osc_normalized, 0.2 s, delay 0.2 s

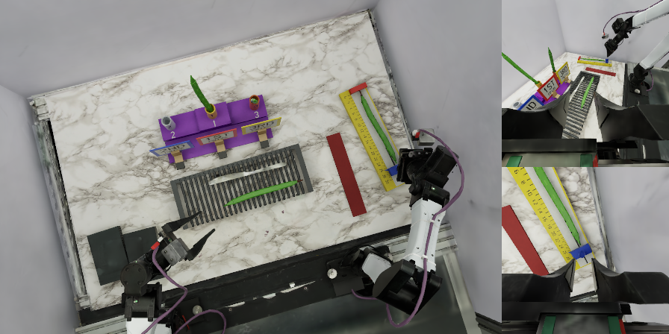R 252 -505 93, 50 -21 -84, -26 -96 8, 36. L 245 96 298, 39 -92 0, -92 -39 0, 49. Camera 236 -21 1342, 11 -3 -99, -27 -96 0

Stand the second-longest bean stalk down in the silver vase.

[0.272, 0.048, -0.045, 0.041, -0.037, 0.261, 0.19, 0.000, 0.000, 0.000, 0.000, 0.000, 0.000, -0.13]
